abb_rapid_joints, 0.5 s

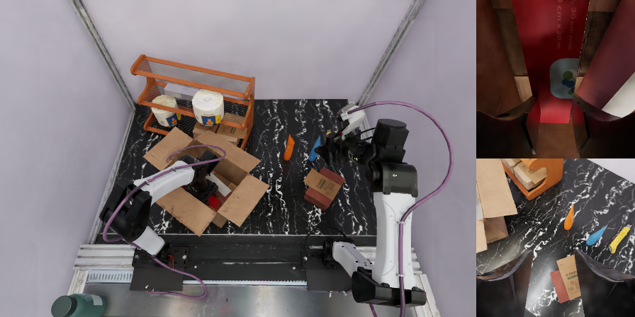R joints -6 59 81 -54 -36 -20, 263 -238 352, 75 52 -42, 57 -82 1, 49. L joints -33 91 56 -54 -3 -90, 210 138 48, 5 3 -100, 84 -55 3, 36. Camera -159 2 975, 51 3 -86, 1 -100 -2
T_ROB_R: MoveAbsJ [-5.8,59.0,81.2,-53.9,-36.1,-19.8], vmax, fine, tool0;
T_ROB_R: g_MoveTo 49.0;
T_ROB_L: MoveAbsJ [-33.3,91.1,56.4,-53.9,-3.1,-90.1], vmax, fine, tool0;
T_ROB_L: g_MoveTo 35.6;

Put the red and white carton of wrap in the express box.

T_ROB_L: MoveAbsJ [-32.0,91.3,55.1,-51.4,-1.5,-88.8], vmax, fine, tool0;
T_ROB_L: g_MoveTo 0.0;
